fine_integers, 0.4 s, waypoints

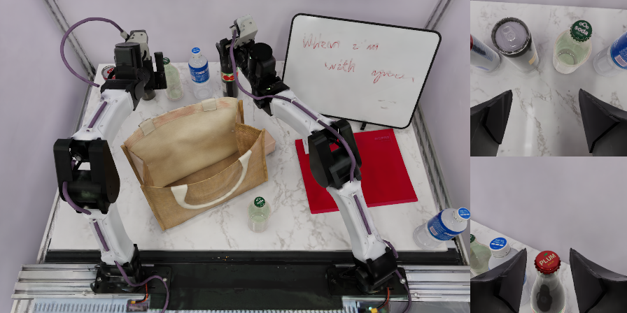R 626 60 244, 86 50 9, 50 -86 0, 49. L 548 297 182, 83 7 -55, 7 -100 -1, 78. Camera -157 -1 970, 48 4 -87, 1 -100 -4
62635,6050,24445,-18272,-4910,-20004,4937,54770,29732,18203,-27278,-958,-14701,7760

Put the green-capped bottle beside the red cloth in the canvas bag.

62653,6041,23222,-18791,-5003,-19575,5176,54783,29735,18217,-27275,-958,-14705,7838
